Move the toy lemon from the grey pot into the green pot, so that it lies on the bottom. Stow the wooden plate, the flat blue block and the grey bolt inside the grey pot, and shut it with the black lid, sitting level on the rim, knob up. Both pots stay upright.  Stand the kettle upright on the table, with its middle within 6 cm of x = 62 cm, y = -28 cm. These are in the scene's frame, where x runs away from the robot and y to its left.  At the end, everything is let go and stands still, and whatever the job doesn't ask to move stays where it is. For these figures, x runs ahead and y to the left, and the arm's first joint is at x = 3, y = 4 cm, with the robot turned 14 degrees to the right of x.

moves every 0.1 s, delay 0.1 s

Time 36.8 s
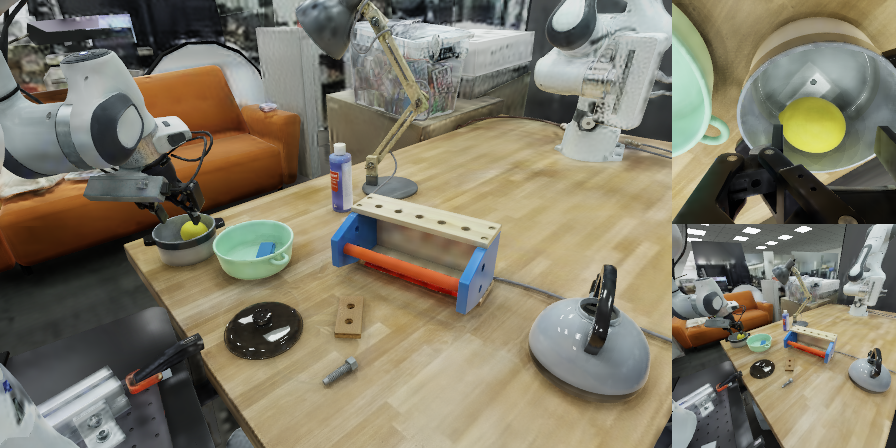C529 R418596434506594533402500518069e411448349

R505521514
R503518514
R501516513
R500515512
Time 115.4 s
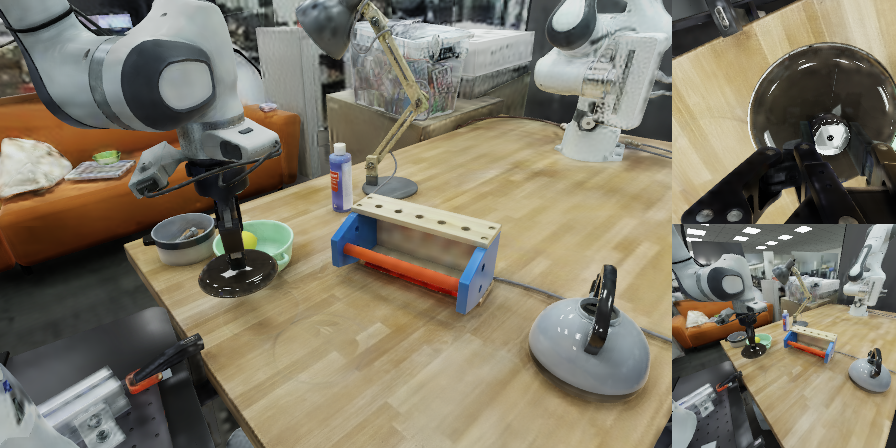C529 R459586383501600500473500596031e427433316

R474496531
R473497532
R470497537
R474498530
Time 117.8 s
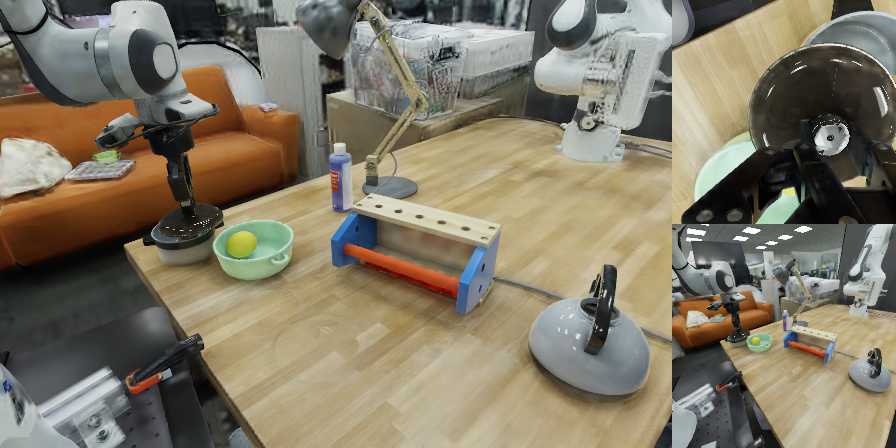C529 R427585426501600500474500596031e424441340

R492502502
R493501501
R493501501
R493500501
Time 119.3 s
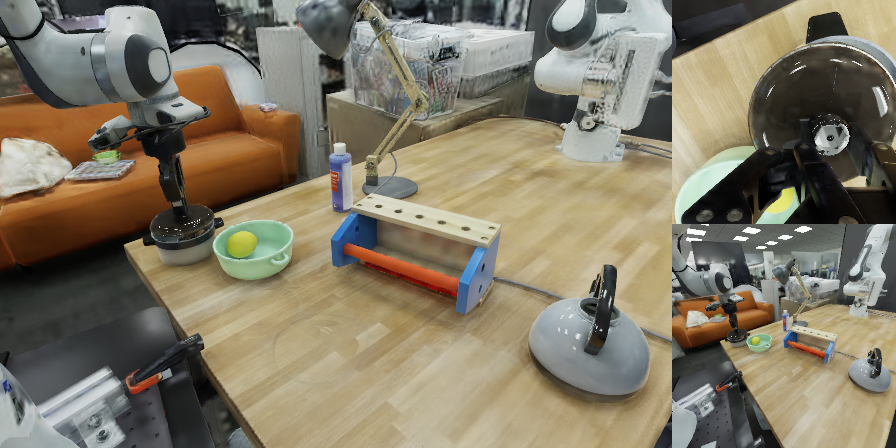C529 R420587430500600500473500596031e423443343

R497509506
R499510504
R499510503
R499510504
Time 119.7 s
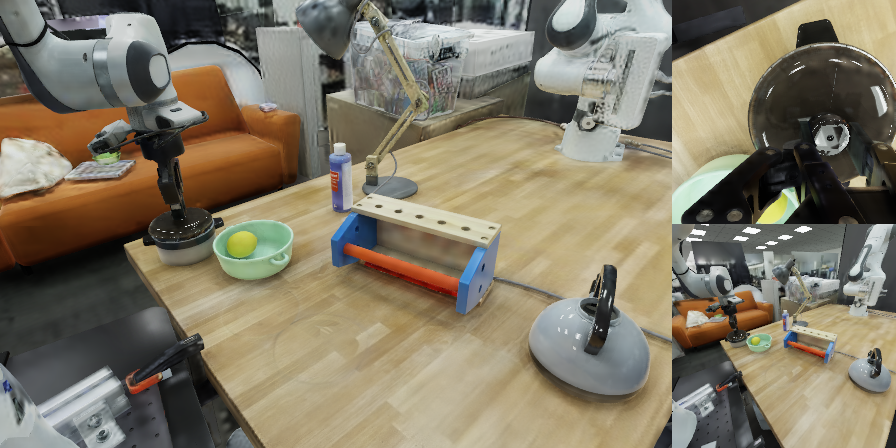C529 R419589431500600499474501596031e423445346

R499507504
R500504504
R500502504
R500502503
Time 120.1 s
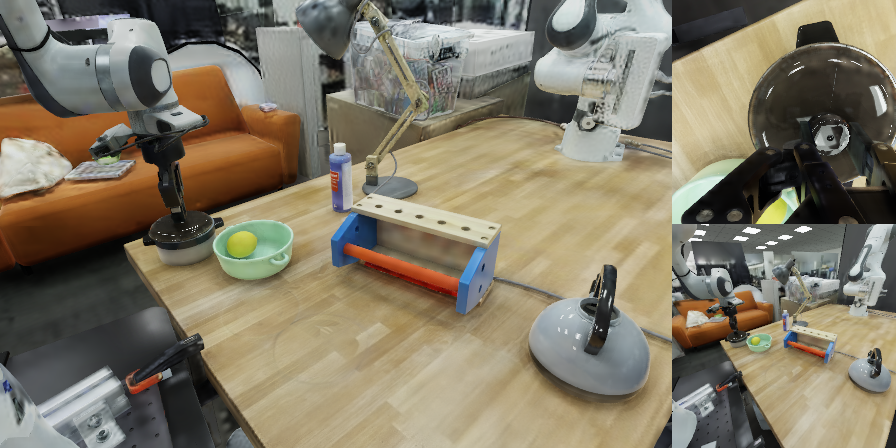C529 R419591432500600498474502596031e423446347

R500502503
R500502503
R500502503
R501502503
R501502502
R501502500
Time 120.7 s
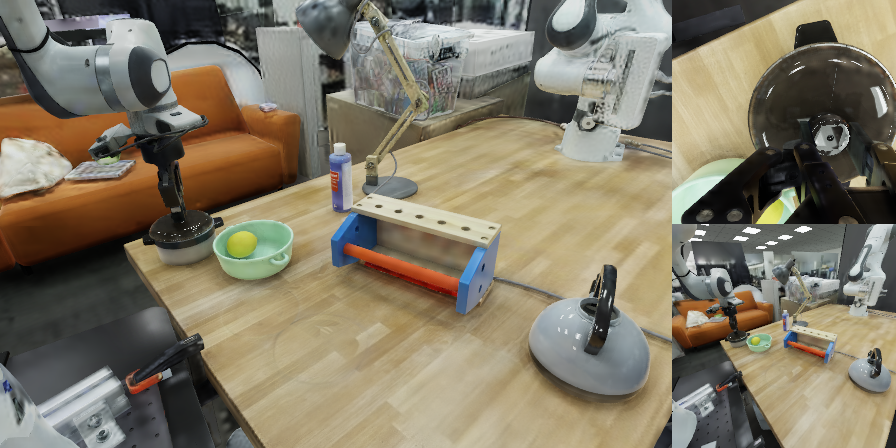C529 R418591432500600499473501596031e423446348

R501502499
R501502499
R501502499
R501502498500500500528
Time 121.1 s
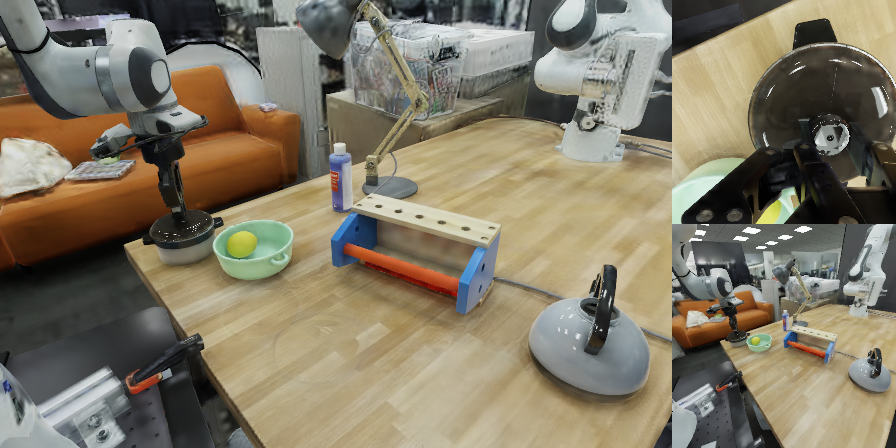C529 R418591433500600500473500596031e423446348

R501501498500500500528
R501501498500500500528
R500499498500500500520
R500485499500500500510
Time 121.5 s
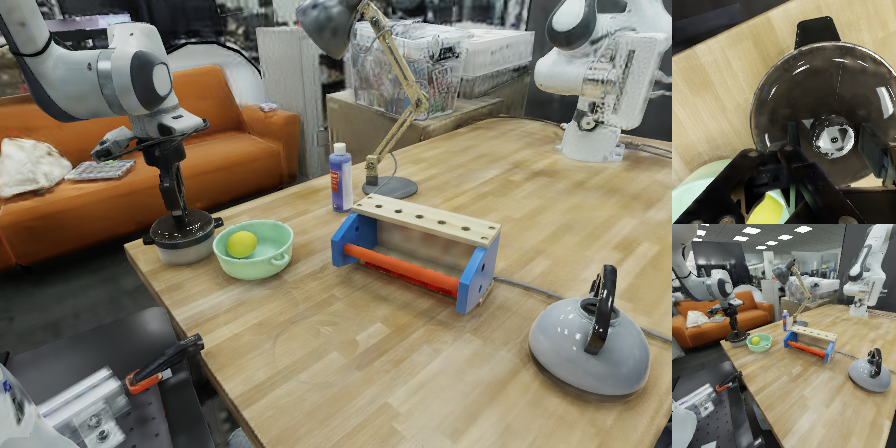C529 R419593432500600500473500596053e423446348

R499472500
R499460500
R499452498
R498448495
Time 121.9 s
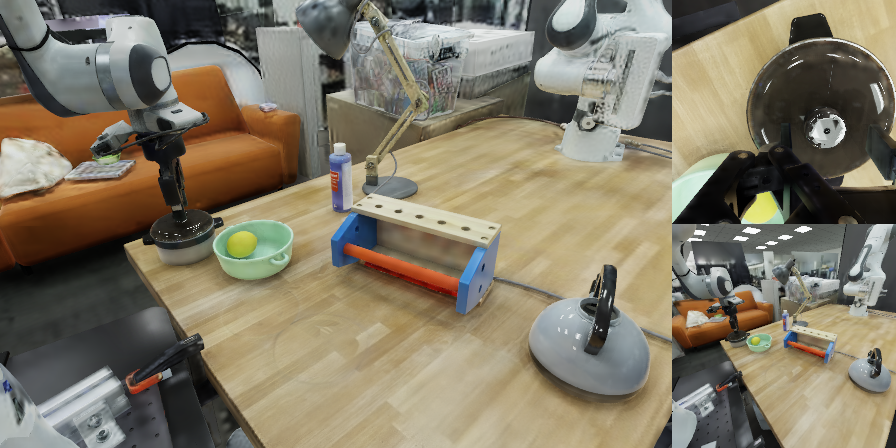C529 R419589434501600501473499596058e423445346

R497447493
R496460493
R496473492
R496485492498500502500
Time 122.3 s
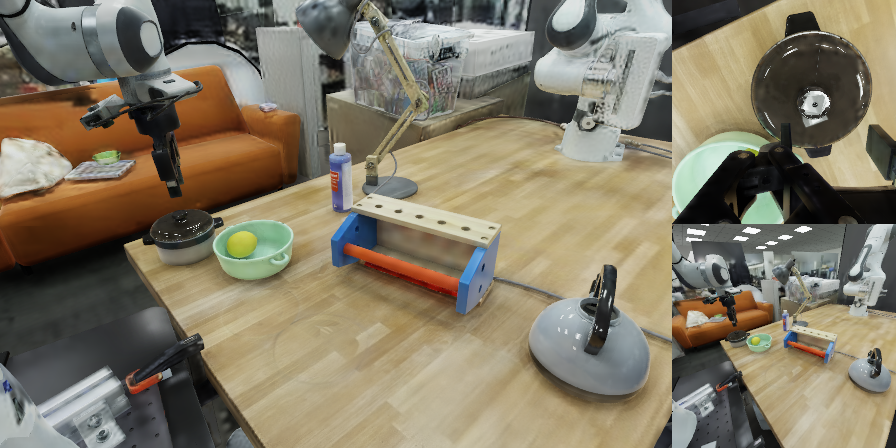C529 R420577434502600502474499596058e422441339

R496492492498499502500
R496493492498499503500
R496493492498499503500
R497493493498499502500
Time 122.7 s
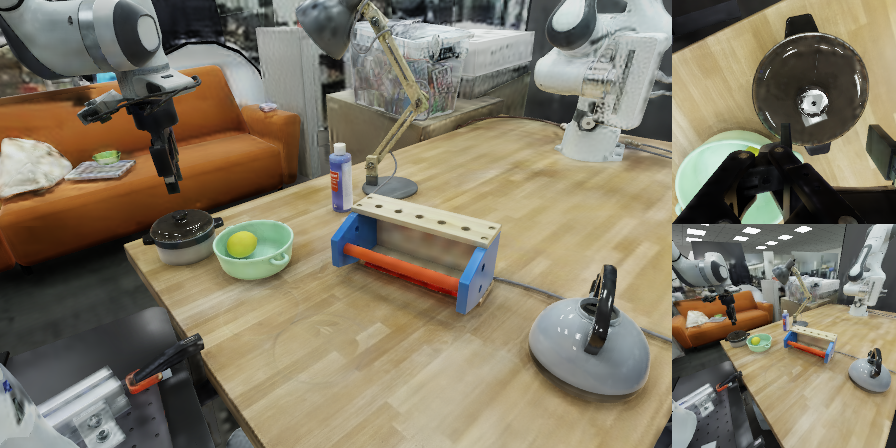C529 R419576434501600501474499597058e422440338

R500493494
R501495496
R501498498
hold
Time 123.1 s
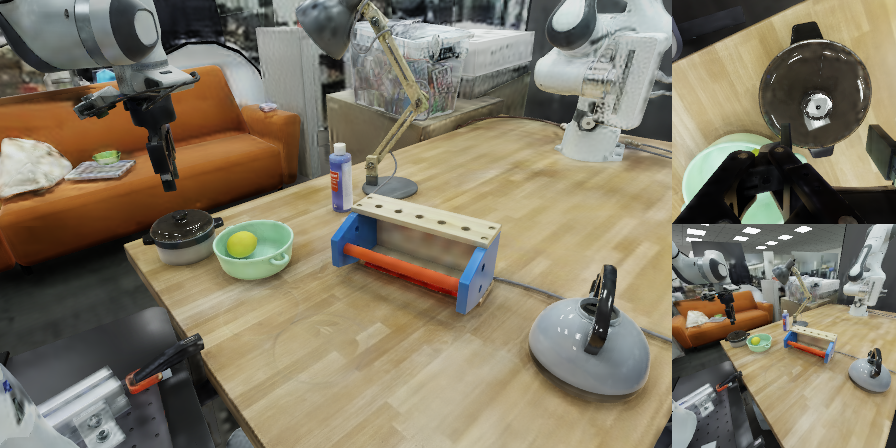C529 R419574433500600500474500596058e422439337

hold
hold
hold
hold
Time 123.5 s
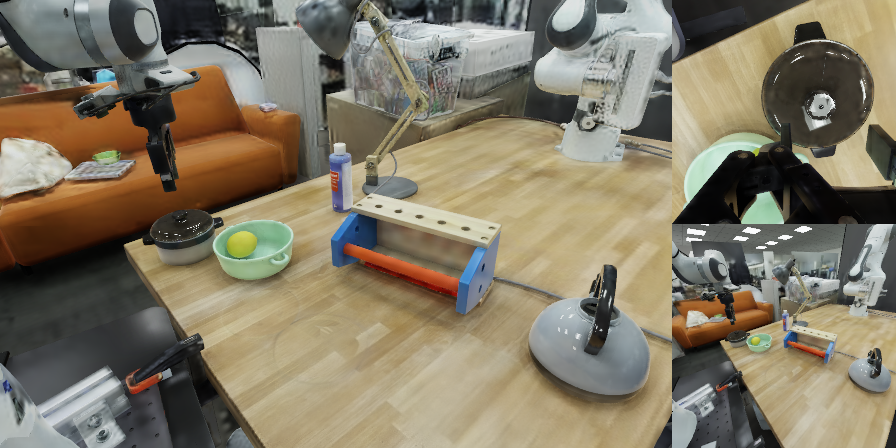C529 R419574432500600500473500596058e422439336

hold
hold
hold
hold
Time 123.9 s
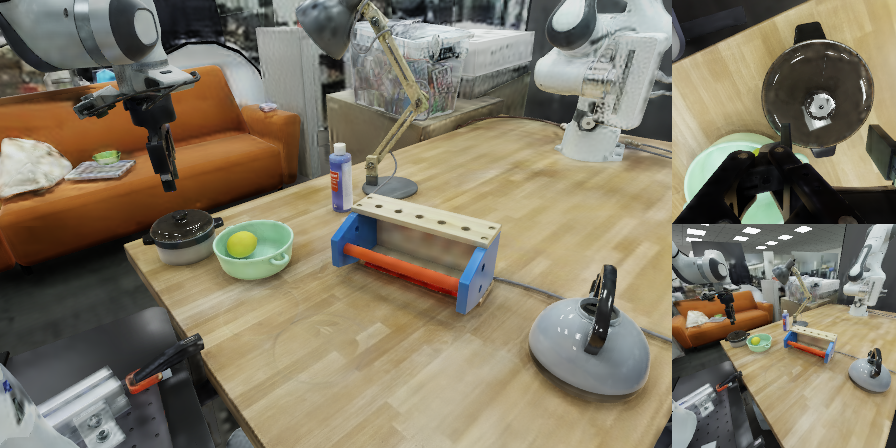C529 R419574432500600500473500596058e422439336

hold
hold
hold
hold
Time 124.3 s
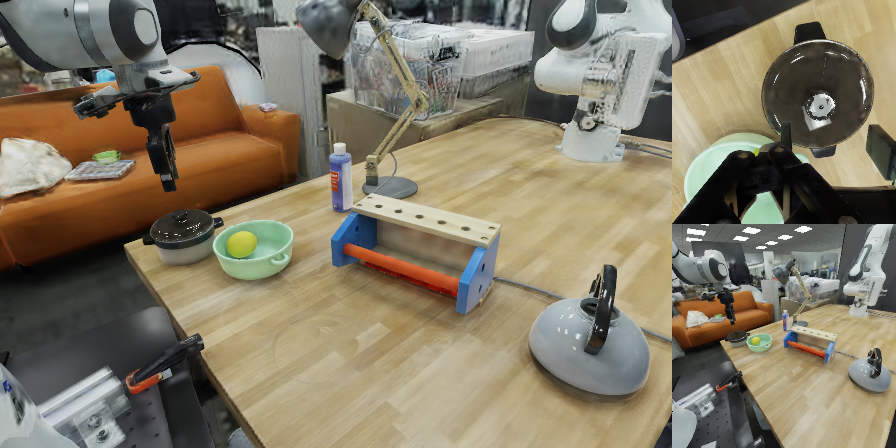C529 R419574432500600500473500596058e422439336

hold
hold
hold
hold
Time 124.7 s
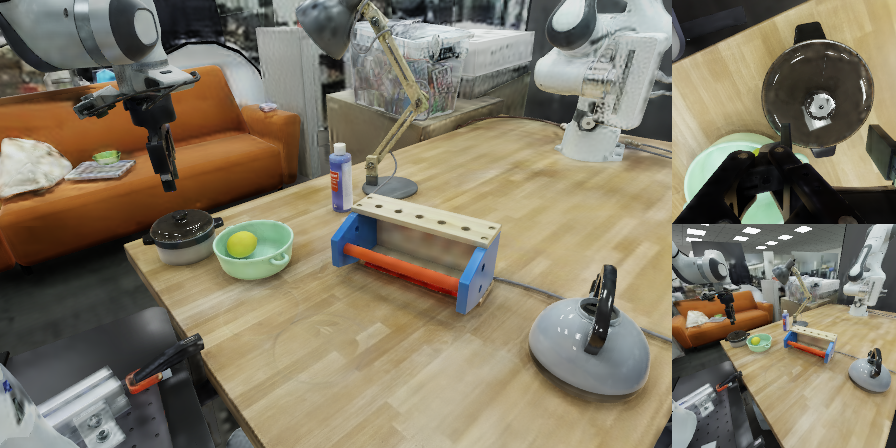C529 R419574432500600500473500596058e422439336

done
